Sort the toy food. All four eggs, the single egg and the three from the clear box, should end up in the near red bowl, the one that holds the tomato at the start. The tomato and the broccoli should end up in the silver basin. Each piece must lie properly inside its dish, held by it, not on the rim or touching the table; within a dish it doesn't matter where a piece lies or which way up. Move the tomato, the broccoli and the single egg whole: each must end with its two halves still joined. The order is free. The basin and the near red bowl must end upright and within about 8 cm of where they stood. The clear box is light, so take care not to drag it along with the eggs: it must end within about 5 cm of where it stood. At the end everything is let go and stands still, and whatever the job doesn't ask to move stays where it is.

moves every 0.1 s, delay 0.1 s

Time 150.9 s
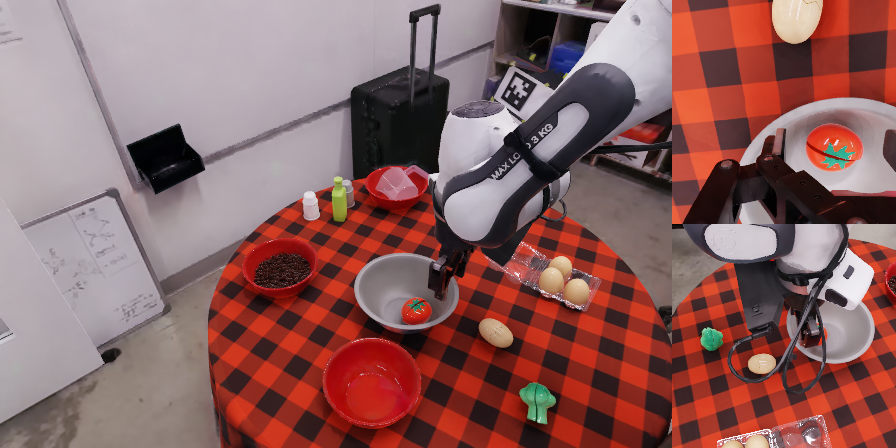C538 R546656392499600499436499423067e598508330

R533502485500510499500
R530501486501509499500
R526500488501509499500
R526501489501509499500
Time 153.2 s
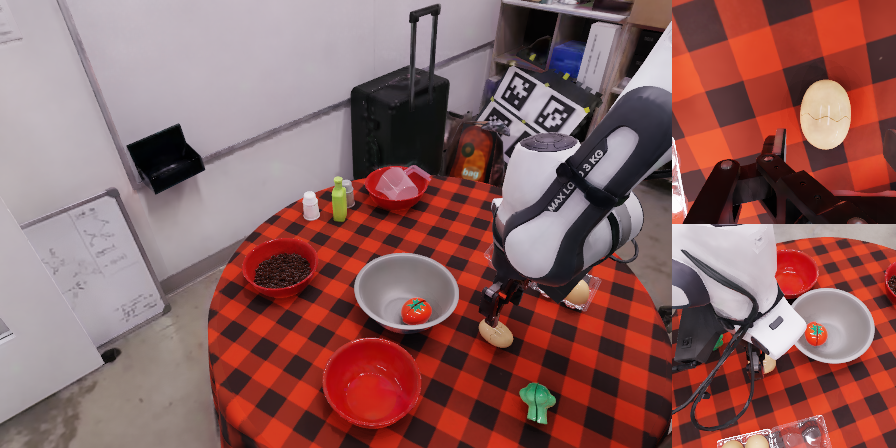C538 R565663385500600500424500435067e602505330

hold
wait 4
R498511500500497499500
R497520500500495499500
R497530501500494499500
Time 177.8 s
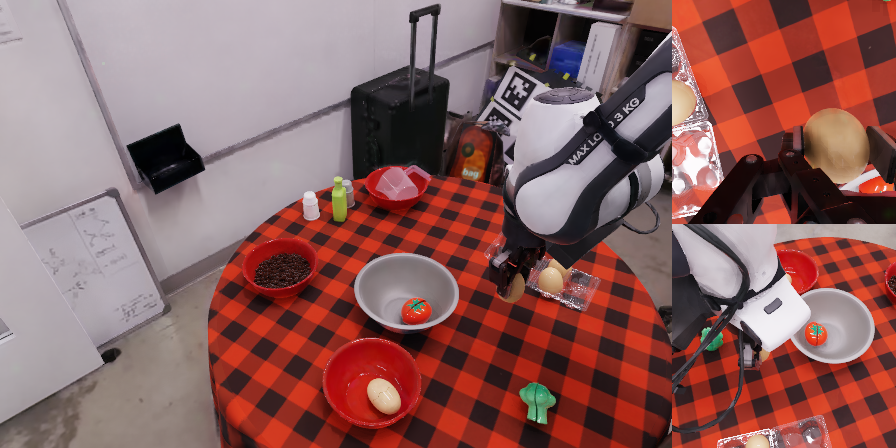C538 R564648386500600500419500441045e606497322

R449503490
R449505490
R449506491
R449507491
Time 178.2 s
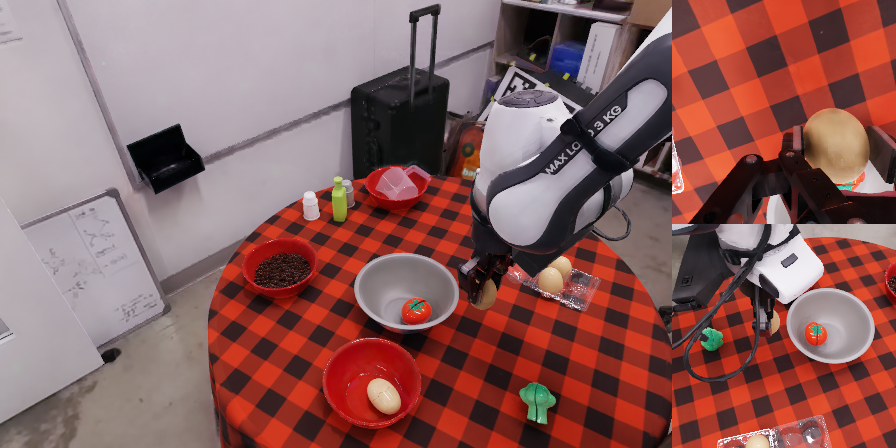C538 R550646381500600500419500441045e602498319

R448507491
R448507490
R447507490
R447507490
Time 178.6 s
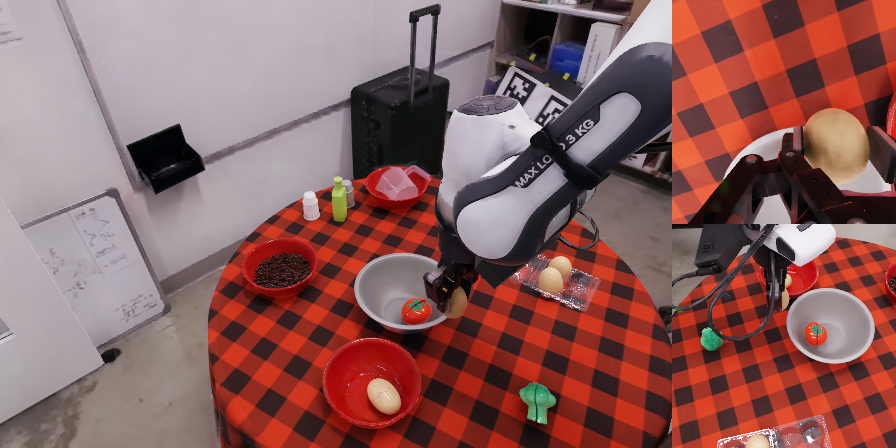C538 R537645376500600500419500441045e597500317

R447507490
R446508491
R446510491
R446512491
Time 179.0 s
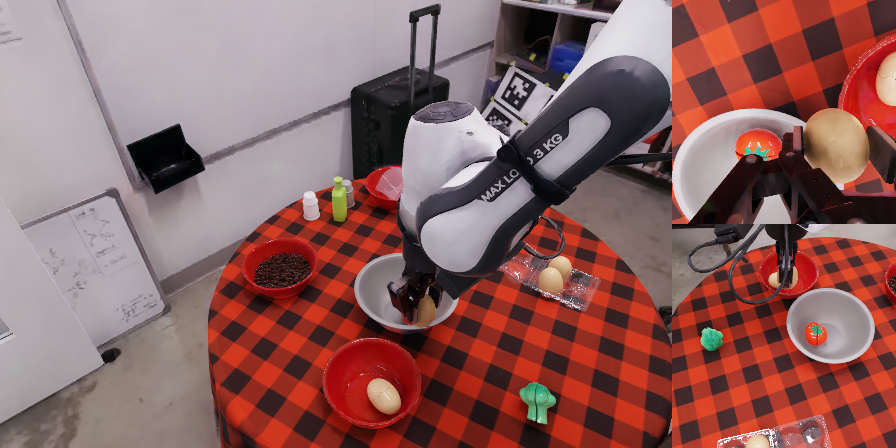C538 R523645371500600500419500441045e592503315

R446517491
R447521491
R450530491
R453537492
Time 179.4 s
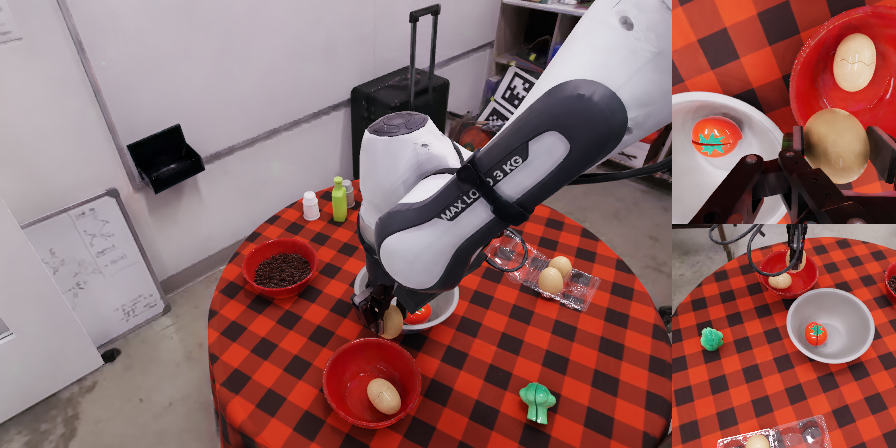C538 R512646367500600500419500441045e586507314

R462547494
R470550496
R478544499
R483540502
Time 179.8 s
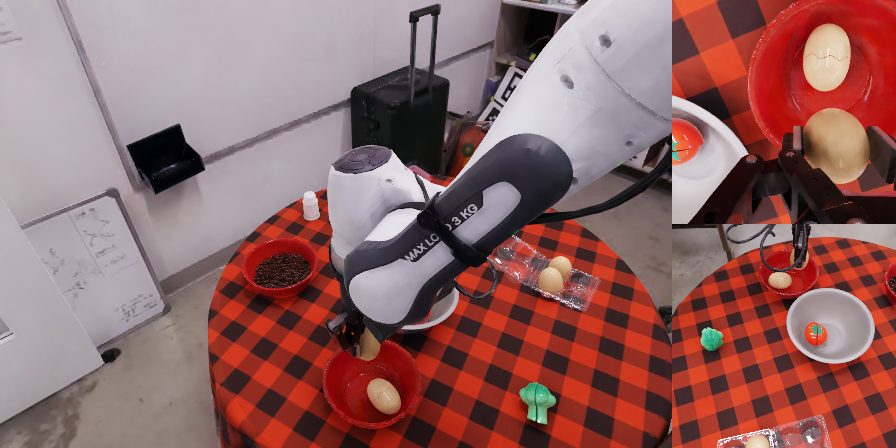C538 R504657363502600500420501441045e579516314

R486534503
R487531503
R487528503500501503490
R487525502500501503490
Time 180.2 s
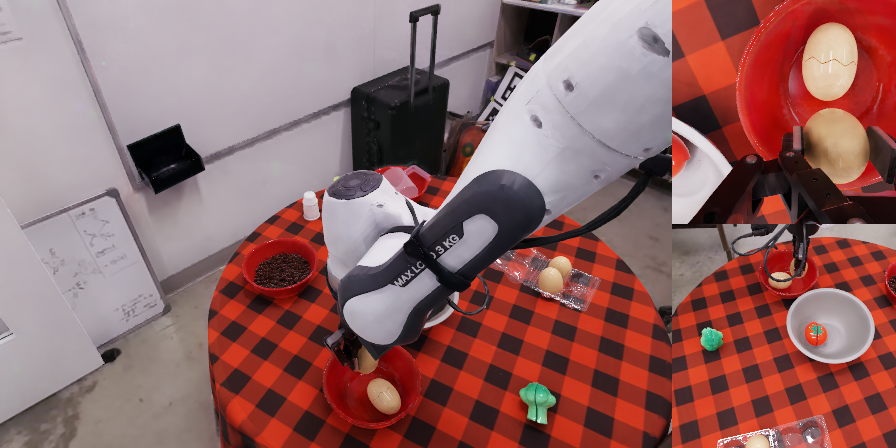C538 R504664363503600500420502440045e576521315

R487521502500501503490
R487520501500501504490
R488519501500501504490
R489520500500501504490
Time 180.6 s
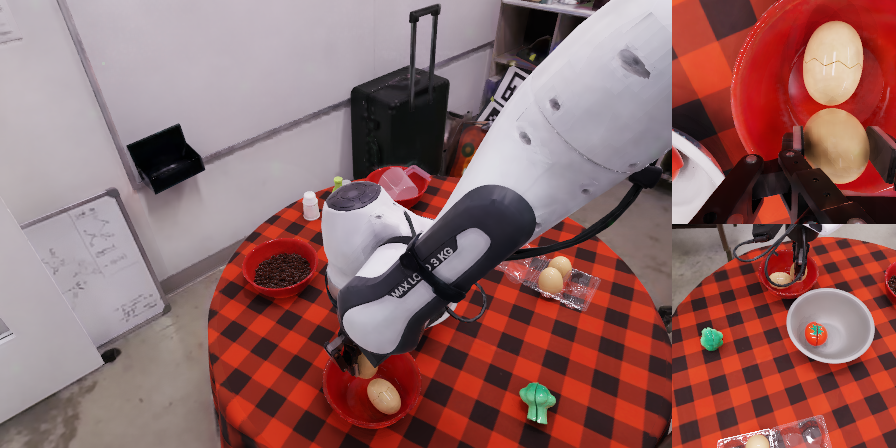C538 R504667363503600500420502441045e575524316

R490519500500501503490
R490517500500501503490
R489515500500501504490
R489513501500501504490
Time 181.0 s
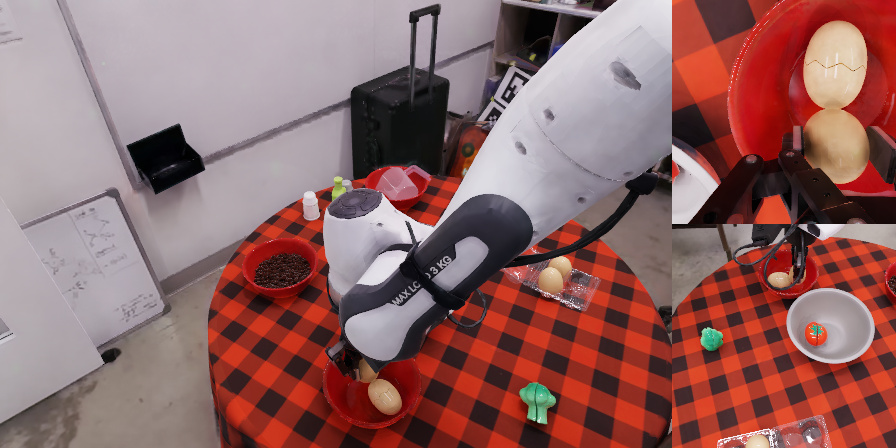C538 R504669363503600500420503441045e574525316

R489512500500501504490
R489511500500501503518
R489511500500501503518
R489511500500501503518
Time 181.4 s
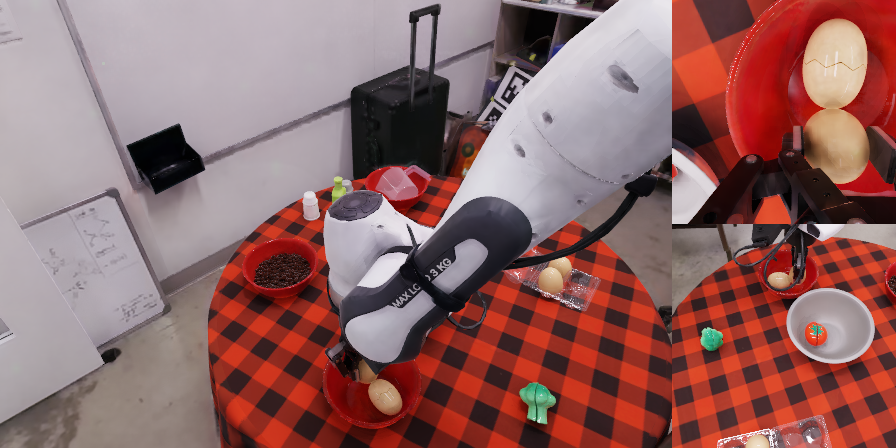C538 R503670363503600500420502441050e574526316

R491510501500501503513
R494508501499500502505
R496505501
R498501502
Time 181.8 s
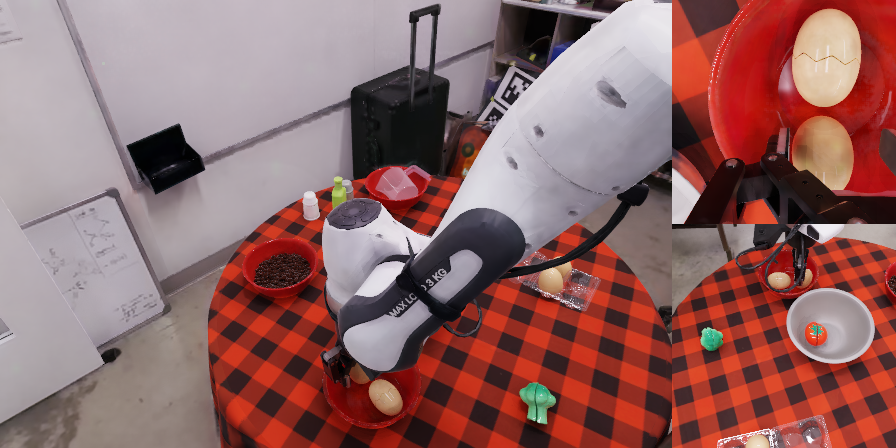C538 R501673363501600500419501441063e573528317

R499498502
R500497501
R501498499
R502498498
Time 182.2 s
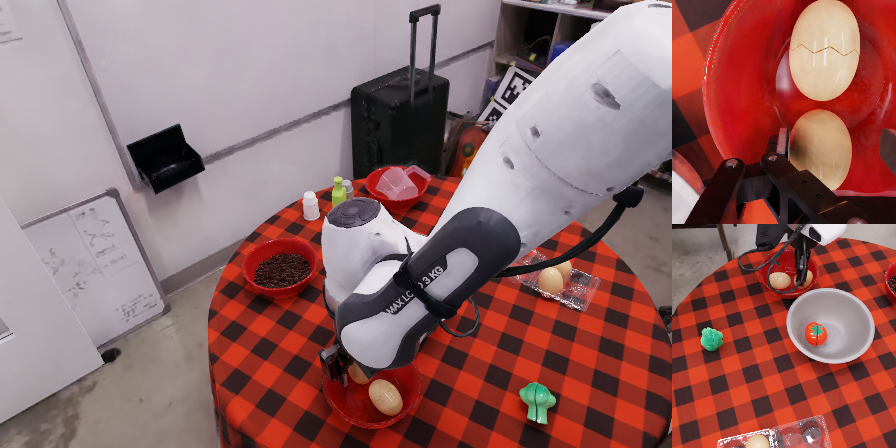C538 R501673364500600500419500442063e573528318

R502499498
R502498498
R503498498
R503498498
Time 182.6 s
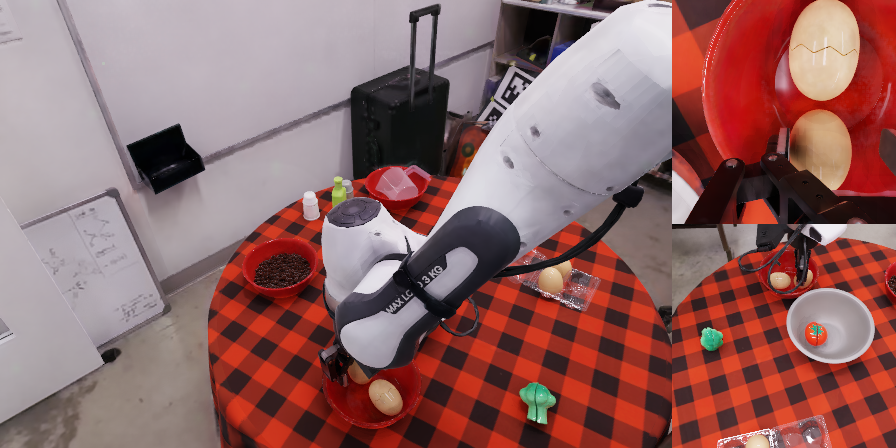C538 R500673364500600500419500441063e573528318

R503498498
R503499498
R503499498
R503499498
R503498499
R502498499
R502498499
R501498499
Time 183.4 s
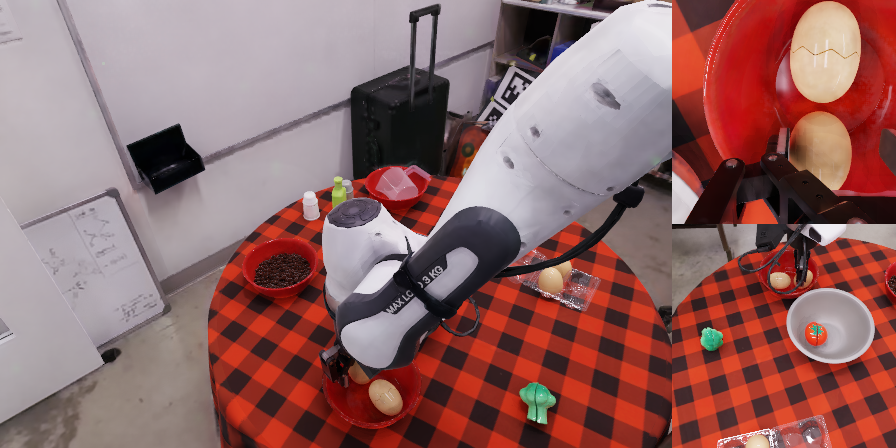C538 R501673363500600500419500441063e573528318

R501498499
hold
hold
hold
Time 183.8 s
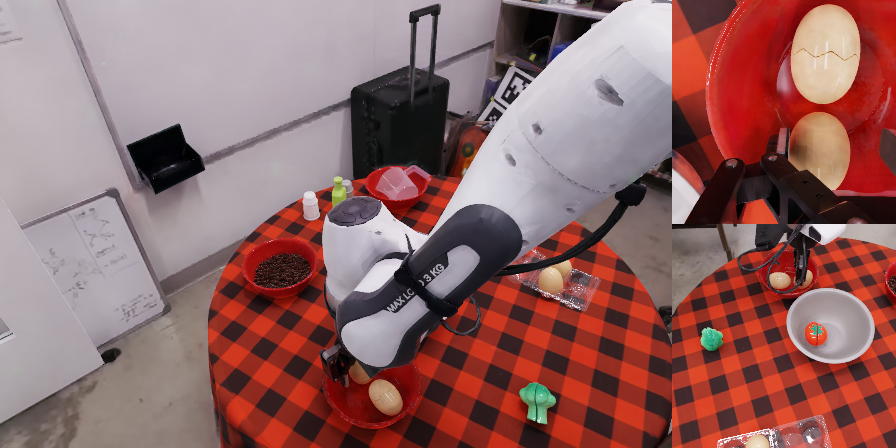C538 R501672363500600499419500441063e574527317

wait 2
R501493498
R502485497
R503471497
R504459498
R512454503501502500500
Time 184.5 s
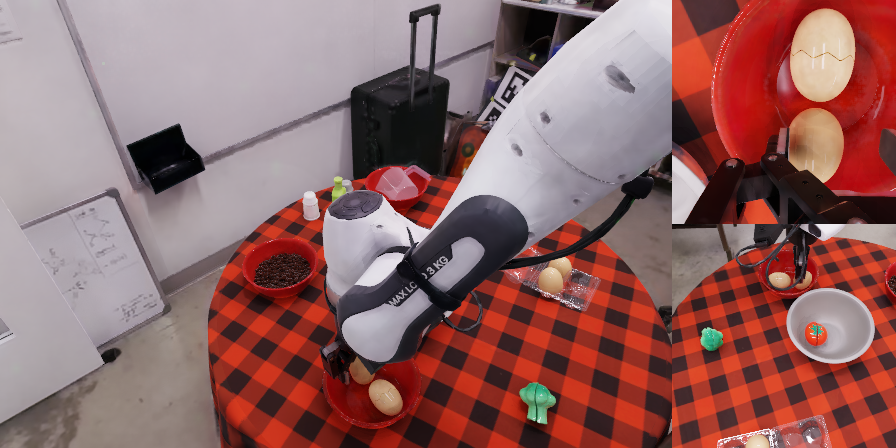C538 R501667363500600499419499441063e576523317

R520454508501504500500
R532463515501506499500
R539472521501508499500
R544482524501509499500
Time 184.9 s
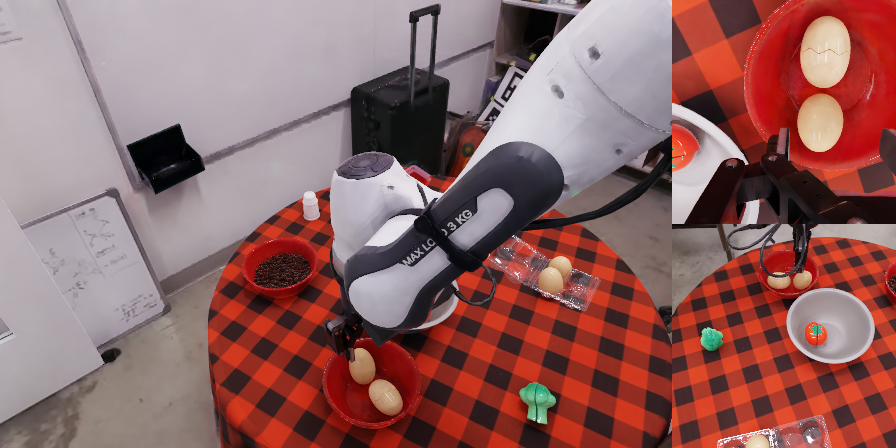C538 R505656365500600499418499443063e580515315

R546489525500510500500
R546494525501510500500
R544497525501510501500
R543499526502510501500
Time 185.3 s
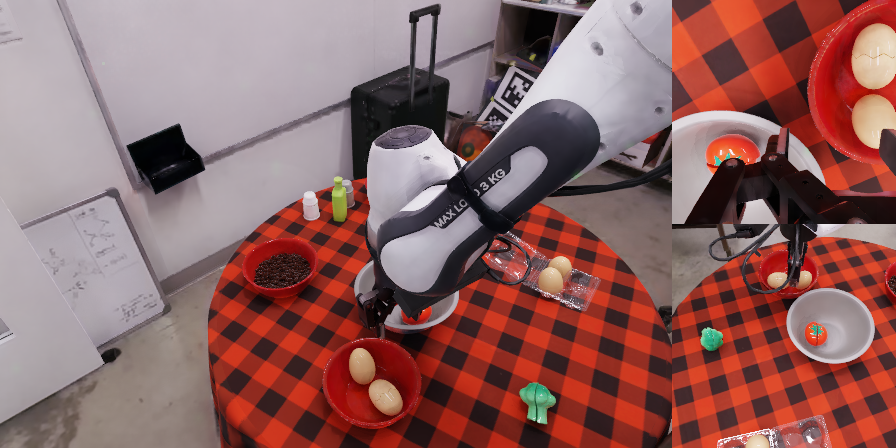C538 R521652373502600498412500453063e586509317

R541500526502511502500
R541501527503511502500
R541501527503511502500
R541500528503511502500
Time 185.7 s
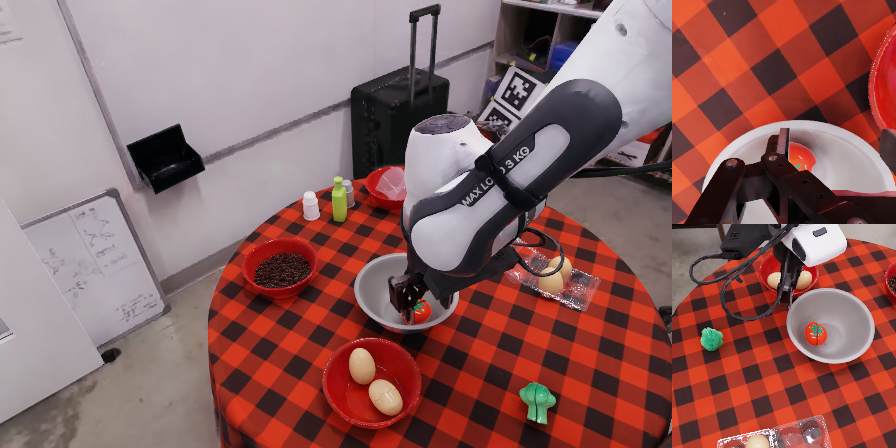C538 R533653379502600497407501463063e591507320

R541500528503512502500
R541500529503512502500
R541500529503512501500
R541500529503512501500
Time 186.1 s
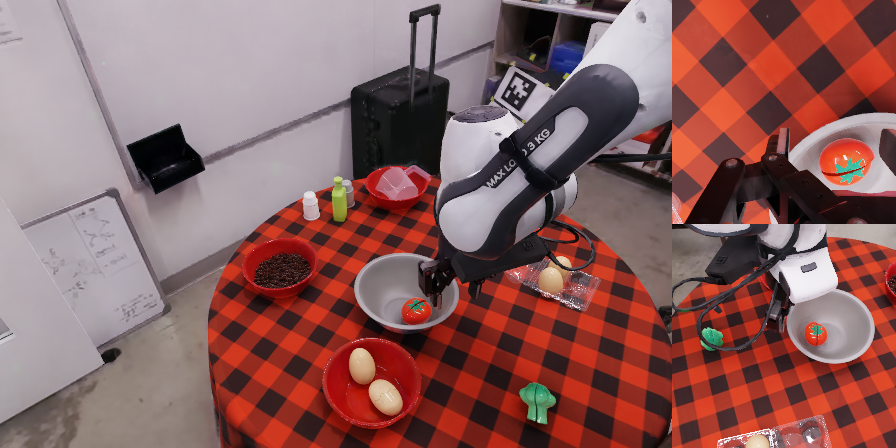C538 R546653386501600497403500475063e595505322

R540500529504512501500
R540500529504512501500
R541500529504513501500
R541500529503513501500
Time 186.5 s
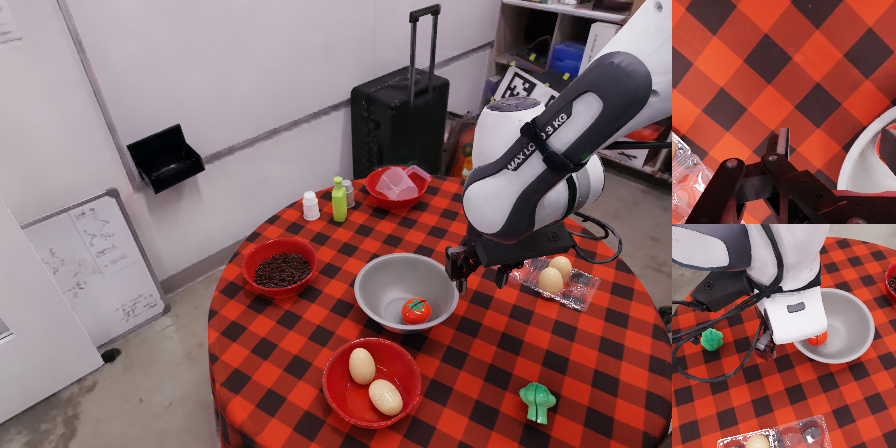C538 R557653392501600497401501485063e598504325

R541500530503513501500
R541500531504512501500
R542501531504512501500
R542501531504511501500
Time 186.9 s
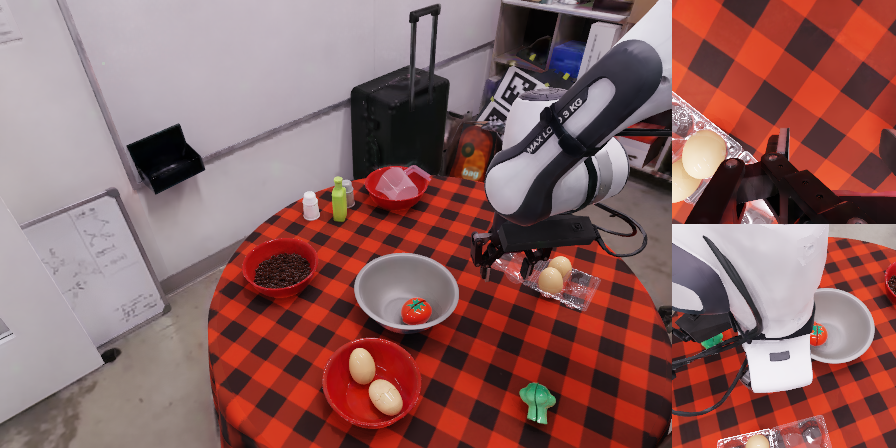C538 R570654398501600497400501499063e601504328

R542501530504511501500
R542501531504511500500
R543502531504510500500
R543503532504510500500
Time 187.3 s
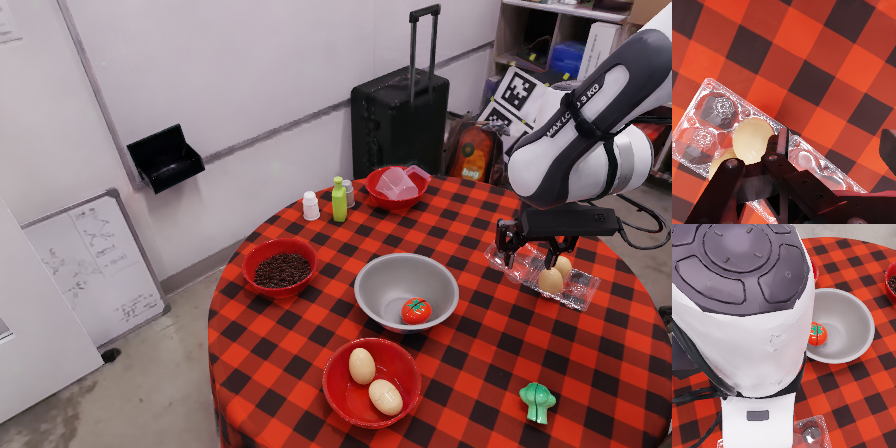C538 R584654406500600497401500512063e606504331

R543504532503509500500
R530504527503507500500
R527506527503506499500
R523507526503505499500
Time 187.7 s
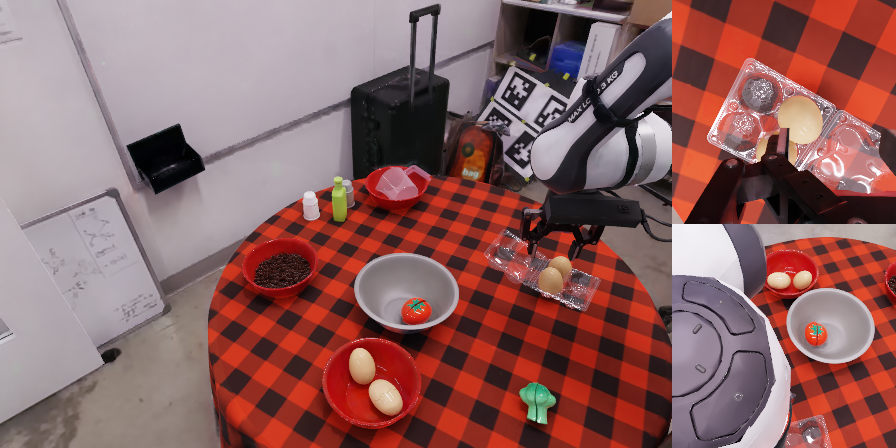C538 R595653411499600497402500520063e610504334

R522508527503504499500
R518508524503503499500
R517510524503503499500
R515511522502502498500
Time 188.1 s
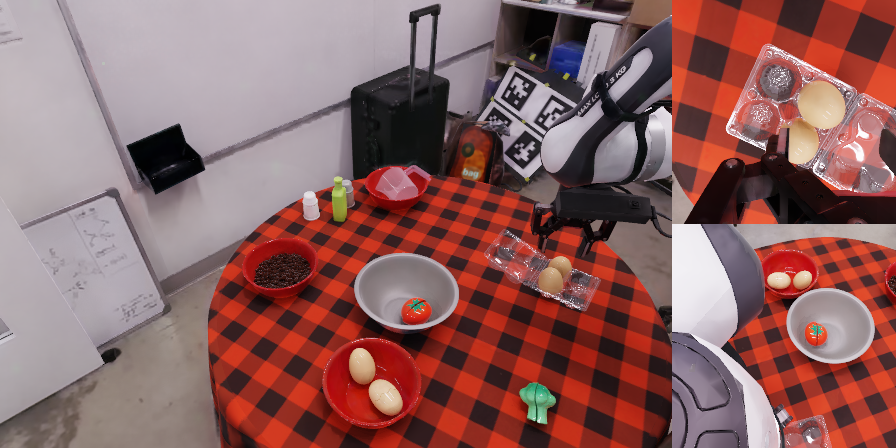C538 R601654413499600498403499524063e612505336

R514512522502502498500
R513512521502502498500
R512511521502502499500
R512511520502501499500
